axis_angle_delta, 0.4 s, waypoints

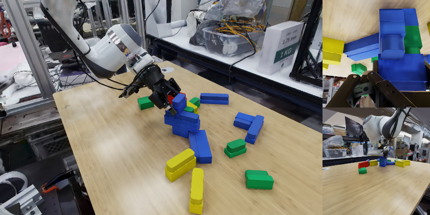R 588 63 106, 31 -64 -71, 90 44 0, 63. Camera 233 -405 494, 43 71 -55, 83 -55 -6

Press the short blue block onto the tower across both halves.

position: 0.5 0.1 -1.9; rotation: -0.82 0.07 -0.56 0.3; gripper: 4.9
